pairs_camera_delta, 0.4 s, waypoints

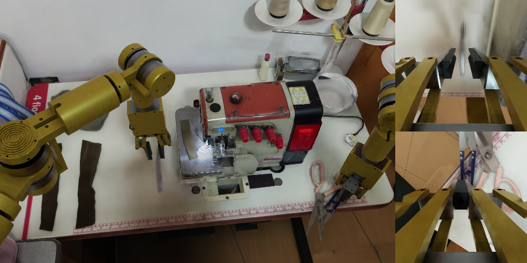R 408 181 1006, 7 55 83, -75 -52 41, 0. L -119 64 1028, 2 56 83, 99 -10 4, 23. Camera 986, 0 -50 -86

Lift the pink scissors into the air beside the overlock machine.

R: position x=+0 y=+2 z=+3 rotation rx=+0.0 ry=-0.1 rz=-0.1 | L: position x=+0 y=+0 z=+0 grip=+1
